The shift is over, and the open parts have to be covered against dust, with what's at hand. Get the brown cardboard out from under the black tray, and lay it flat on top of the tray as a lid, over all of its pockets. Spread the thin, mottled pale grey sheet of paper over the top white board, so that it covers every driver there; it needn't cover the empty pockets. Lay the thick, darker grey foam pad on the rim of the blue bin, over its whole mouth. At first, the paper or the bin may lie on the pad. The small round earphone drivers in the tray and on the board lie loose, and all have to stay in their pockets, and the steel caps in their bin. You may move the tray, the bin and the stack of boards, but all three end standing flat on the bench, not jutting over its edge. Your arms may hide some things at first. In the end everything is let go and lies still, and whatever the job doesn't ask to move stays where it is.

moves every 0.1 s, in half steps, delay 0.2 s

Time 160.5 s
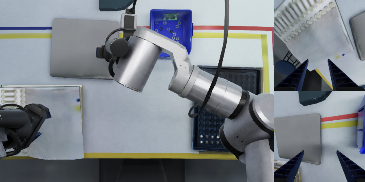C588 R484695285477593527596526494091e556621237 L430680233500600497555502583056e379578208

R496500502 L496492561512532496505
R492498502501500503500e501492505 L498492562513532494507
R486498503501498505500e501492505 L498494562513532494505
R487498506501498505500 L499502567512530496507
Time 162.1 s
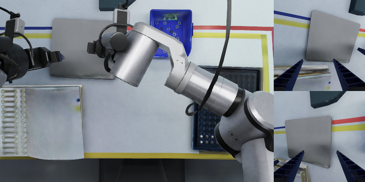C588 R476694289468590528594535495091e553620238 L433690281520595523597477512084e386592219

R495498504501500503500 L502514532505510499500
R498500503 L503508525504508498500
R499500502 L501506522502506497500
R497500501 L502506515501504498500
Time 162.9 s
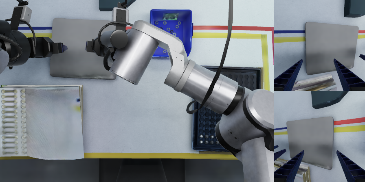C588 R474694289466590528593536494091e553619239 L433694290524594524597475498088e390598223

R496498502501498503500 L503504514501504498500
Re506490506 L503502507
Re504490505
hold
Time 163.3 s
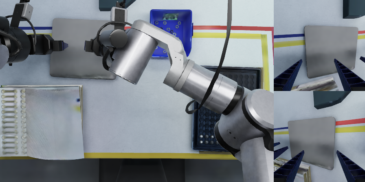C588 R474694290465589527592538495091e552618239 L433695292526593524597475494089e391599223

hold
hold
hold
hold
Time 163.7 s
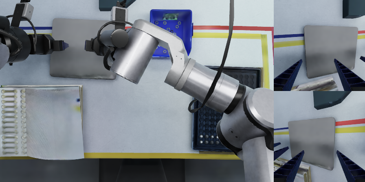C588 R474694290465589528593538495091e553618239 L433695292526593524597474495089e391600224

hold
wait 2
R498514499 L500514500
R498528499 L500528500
R500548496 L501548498
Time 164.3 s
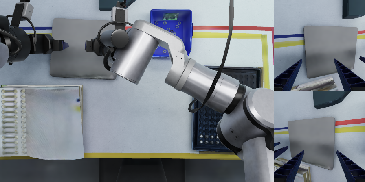C588 R473694290465589528592538495091e552618239 L433695292526593524597474495089e392601224

R502556497 L498558496
R502540497 L497540493
R498522499 L503522495
R490516501 L512516500
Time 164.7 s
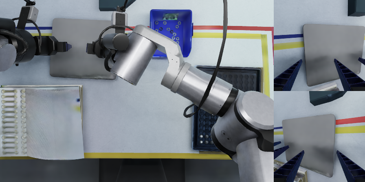C588 R473703289465589528593538495091e550621237 L433704292526593524596474495089e394605225

R486510501 L518512497
R483504501 L518506497
R485494502 L517498499
R488490500 L520494498
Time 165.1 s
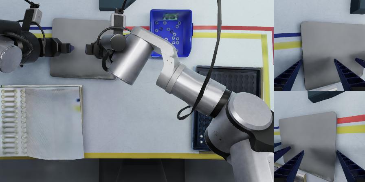C588 R470705290465590528593538495091e547621237 L435706292526594524597475495089e395606225

R491480499e500482512 L515482498
R489472498e505478515 L511474497
R490472501 L510476499
R492478498 L513480498
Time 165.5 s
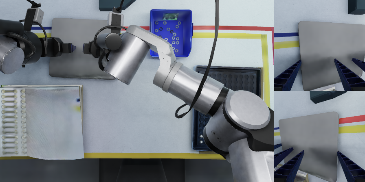C588 R470702290466590528593537494091e546619238 L436703292525594524597475495090e395605225

R492486498 L513490498
R490492497 L512496500
R490494497 L512498500
R490494497 L510498499
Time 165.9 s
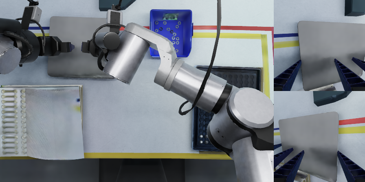C588 R470700290466590528593537495091e547617239 L436701292525594524597475495090e394603225

R492494498 L512498500
R491494499 L510500499
R491496499 L510500499
R492496498 L510500499
R492484498 L510488499
R492472498 L510476499
R488448500 L509452501
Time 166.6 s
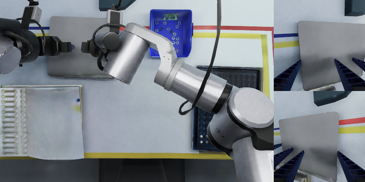C588 R470699290466590528593536495091e547616240 L437700291525594524597475495090e393602225

R488432497 L510436499
R497428501 L521430503
R509434501 L533436503
R534456506 L557458506500502496500
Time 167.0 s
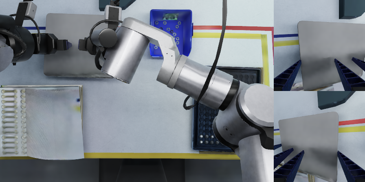C588 R471688290466590528593536495091e551613242 L437689292525594524597475496090e392597225

R549474508500498500500 L574476509
R542488504 L565490504500502496500
R540492503 L562494505e521520515
R550494502 L573498506500500496500e530526520
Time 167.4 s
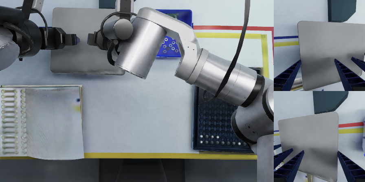C588 R481683292468591528594535494091e560610243 L447683293526593524596474496091e394596228

R557498506500498500500 L580498506501500494500
R551496505 L575496507
R554496507 L577496508500500496500
R552498506e541508482 L575496507
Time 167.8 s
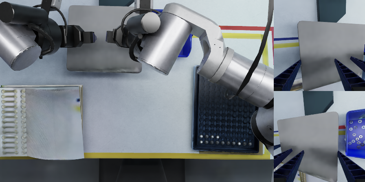C588 R494683294469591527594534496091e569609241 L460683295527593525596473497091e400599232

R550496506502498501500e536510482 L574496509
R557496506 L578496509500500496500
R554496507 L577496508
R551496507499498502500 L574498509500500496500e548522517
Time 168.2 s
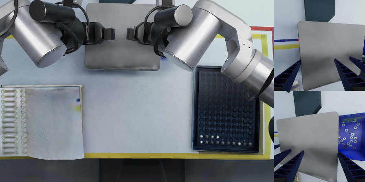C588 R508683296470591528595532496091e578609238 L475683297529592525596471497091e409602237

R553496508 L577498508e553522517
R555498510 L575496507500500493500
R555498510500500500500 L577494508501500494500
R555498510 L577494511
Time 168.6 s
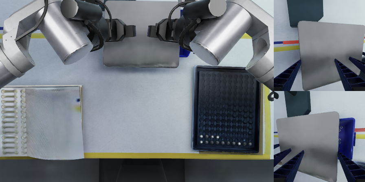C588 R522683297470592527595532497091e585608235 L488683298530592525595469497091e419605241

R553498508 L575494507500502496500
R526498504e512508488 L546496504
R516500505e505510491 L537498504
R519504504499498502500 L542502504
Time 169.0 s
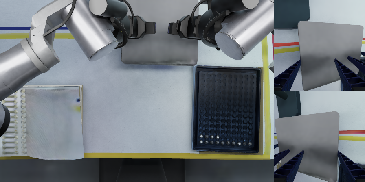C588 R533683299472592527595530497092e590606232 L500683300532592525595468497091e428606244

R522506502 L545502503500500496500
R515502502 L536500503
R506500501 L527498502
R499506502 L522502502
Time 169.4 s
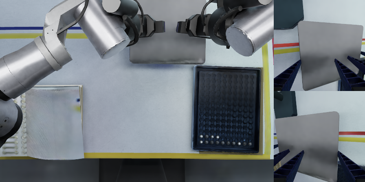C588 R539684300472592526595530497092e592607231 L505684301532591525595467498091e433606244

R496510500 L516508500
R494510499 L514510499
R492510498 L514510499
R491508499 L513508498
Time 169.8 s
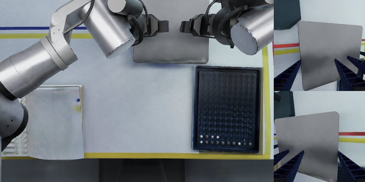C588 R540685301472592527595530497092e592607230 L507685301532591525594467498091e436607244

R489510498 L511508497
R488510497 L510508499
R488508497 L511506497
R488504497 L511502497e503512495
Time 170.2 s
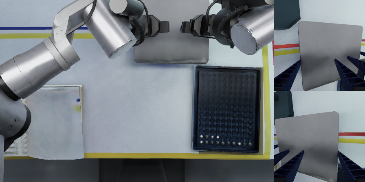C588 R541687301472592527595530497092e592608230 L507687301532591525594467498091e437608244

R489500498 L511500497
R489500498 L512498496
R489500498 L511498497
R489500498 L511498497
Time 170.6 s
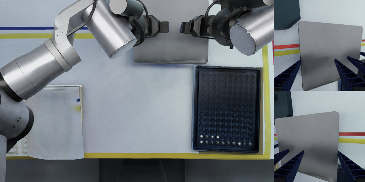C588 R541688301472592526595530497092e592608230 L507687301532591525594467498091e437609244

R488500497 L511498497
R488500497 L511498497
R492500498 L507498497
R497500498 L502498497
R505496499 L493494496
R514494499 L485494498
R520476498 L482476499
R522458494 L481460500
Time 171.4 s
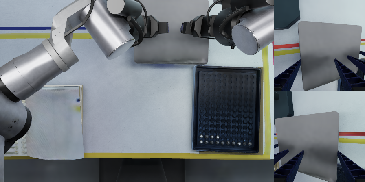C588 R541687301470592526595531498091e593607229 L507686301534591525594466497090e435608244

R532452482 L504450486499500497500
R541452471498498499500 L524452472497502493500
R550476455494498499500 L541472459495504492500
R553494450494498499500 L545488457495502492500
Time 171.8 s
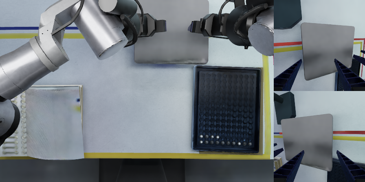C588 R548678297470592526595531498091e599603226 L508677297536590523593463498090e431606244

R554504448494498499500 L547498453495504492500
R553502450494498499500 L547500453495504492500
R553502450493500500500 L549500453495504492500e514526492
R554502448e532492454 L550502451495504492500e517528491
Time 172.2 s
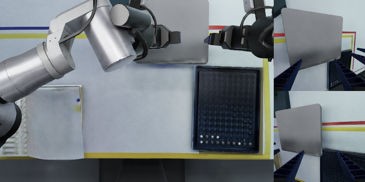C588 R558676287470593522595531498091e607599218 L518675288542589519590457497090e432607244

R554504448496500500500e530490453 L550502451495502492500
R553504446494498499500 L549500453495502492500
R557504448494498499500 L551500449495504492500
R556502449493500500500 L549502453495504492500
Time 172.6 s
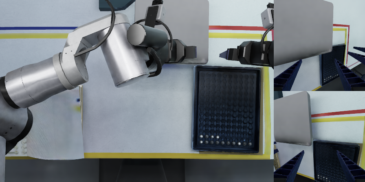C588 R569677277470594518595531497091e613596209 L529674278548586515588452497090e436611242

R556502449493500500500 L549502453493504491500
R556502449 L549504453493502491500
R553508446494500499500 L549506450495502492500
R551512442494498499500 L546510446497502493500
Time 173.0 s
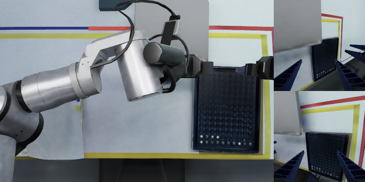C588 R580676267469594515595532497091e617590202 L540674268554584510584446497090e441614241

R545510448494500499500 L540510452497502493500
R535522446 L528524449496502495500
R523536442 L516538446
R516538442e506496471 L510540448498502499500
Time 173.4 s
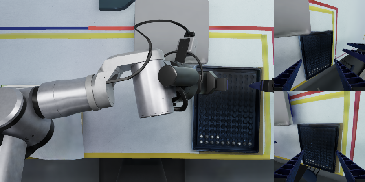C588 R589679257470595512595531496091e619584195 L549675258558581508581442497090e444618239

R509536450e504504477 L506536455
R502532462 L498536464
R501530463 L497534466
R502526469 L498528473
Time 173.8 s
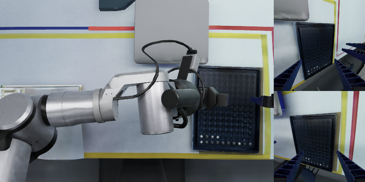C588 R590686248470595511595531496091e620583190 L550683249559580507581441497090e444623236

R502522473 L498522480
R502514480 L497516486
R502512485 L498514487
R504512486 L499514490e498494503
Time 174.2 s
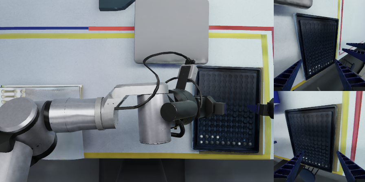C588 R590690243470595511595531496091e621583188 L550687244559580506581441497090e444626234

R502510485 L499512490e499492506
R502510485 L494512494
R502510485 L495512492
R503510488 L497512493
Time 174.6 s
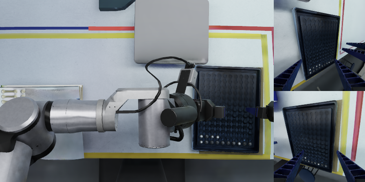C588 R590692241470595511595531496091e621583187 L551688242559580506581441496090e444626234

R502508489 L498510496
R501504494 L497506498
R501504494 L497506501
R500502496 L497504501
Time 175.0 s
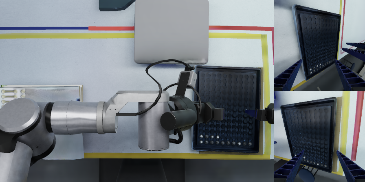C588 R590693240470595511595531496091e621583187 L551689241559580506581441496090e444626234

R500502496 L496504502
R502502497 L496504502
R502502497 L497504501
L497504501
hold
Le499492506
Le500492507
